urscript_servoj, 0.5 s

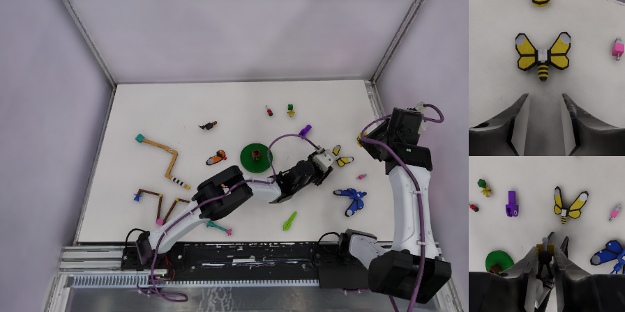R joints -14 62 62 -45 1 38, 292 -357 227, 69 -18 -70, -61 -66 -43, 17. L joints -65 147 96 40 -10 -1, 310 -290 34, 57 -80 -19, -82 -58 -1, 33. Camera -150 17 968, 48 2 -88, -1 -100 -3
servoj([-0.2426, 1.0770, 1.0806, -0.7772, 0.0230, 0.6632]) # right
rq_move(204) # right
servoj([-1.1398, 2.5694, 1.6702, 0.7068, -0.1780, -0.0130]) # left
rq_move(158) # left

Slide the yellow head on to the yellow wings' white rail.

servoj([-0.2426, 1.0711, 1.0758, -0.7772, 0.0230, 0.6632]) # right
rq_move(255) # right
servoj([-1.1374, 2.5704, 1.6901, 0.7185, -0.1830, -0.0194]) # left
